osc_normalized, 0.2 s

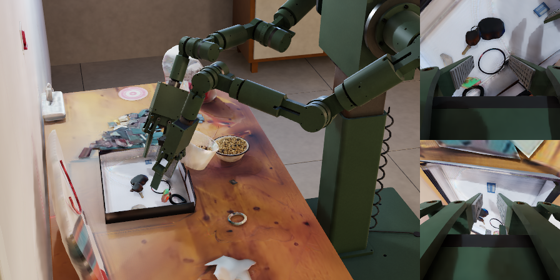R 653 -5 35, 41 38 -83, -91 7 -41, 28. L 646 129 29, 33 -14 -93, -63 -77 -10, 68. Camera 867 1697 1106, -19 -84 -51, -97 23 0

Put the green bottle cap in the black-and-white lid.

[0.000, 0.000, 0.000, 0.000, 0.000, 0.000, 0.31, 0.000, 0.000, 0.000, 0.000, 0.000, 0.000, -0.64]
